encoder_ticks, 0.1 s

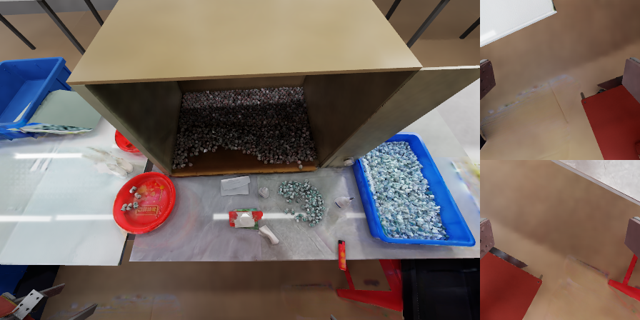R joints 155 -88 -90 -92 19 134 -15, 522 -256 154, 36 20 -91, 48 -88 0, 94. L joints -138 -98 116 -88 -17 124 -14, 563 272 103, 16 -6 -99, -36 -93 0, 94. Torso joints 584. Base. Camera 679 -123 589, 45 2 -89, 1 -100 -2
3810,1052,1021,1001,2261,3574,1881,94,474,937,3367,1043,1858,3464,1890,94,584,0,0,2048

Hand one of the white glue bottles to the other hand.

3810,1052,1021,1001,2261,3574,1881,94,474,937,3367,1043,1858,3464,1890,94,584,9,-3,2049
